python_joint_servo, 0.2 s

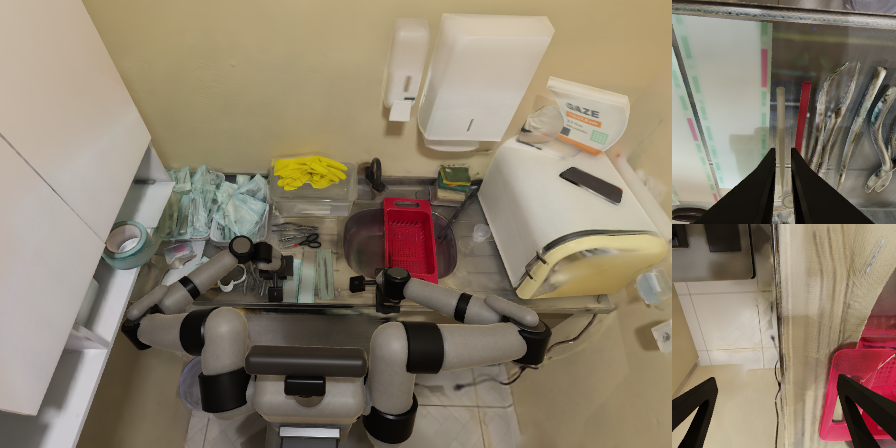R joints -54 74 -74 -141 -7 58 -57, 311 -194 72, 2 -2 -100, 100 -2 2, 89. L joints -28 55 -39 -120 -51 -42 -79, 397 138 28, 14 1 -99, -8 100 0, 11. Camera -146 -36 1111, 57 0 -82, 2 -100 2
right.servo_j([-0.945, 1.286, -1.295, -2.454, -0.131, 1.013, -0.999])
right.gripper.move(0.089)
left.servo_j([-0.485, 0.961, -0.676, -2.100, -0.885, -0.736, -1.375])
left.gripper.move(0.011)

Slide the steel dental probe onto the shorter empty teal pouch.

left.servo_j([-0.481, 0.958, -0.676, -2.097, -0.888, -0.727, -1.374])
